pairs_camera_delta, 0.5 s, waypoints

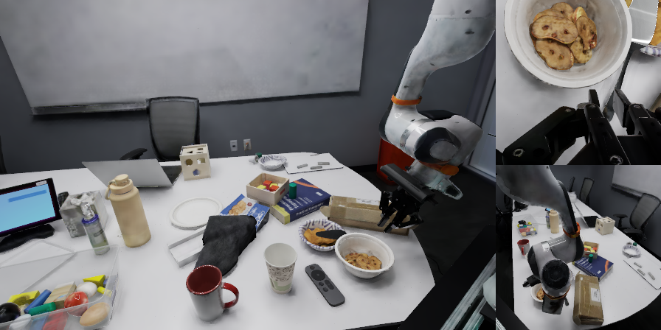R 406 182 770, -37 83 42, -32 -54 78, 22. Camera 615, -7 -91 -42

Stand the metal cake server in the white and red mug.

position x=+44 y=+15 z=+28 rotation rx=-0.4 ry=+14.1 rz=+15.1 grip=+1
